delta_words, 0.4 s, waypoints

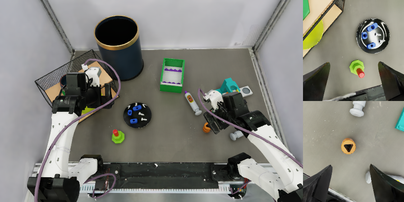R 258 826 352, -28 82 49, 80 -8 60, 68. L -232 741 417, 24 74 63, 97 -16 -17, 88. Camera 965, -3 87 48, 100 3 0

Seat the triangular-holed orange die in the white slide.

R left 9 down 60 away 13 tipaway 3 cw 12 tipleft 7 close 12
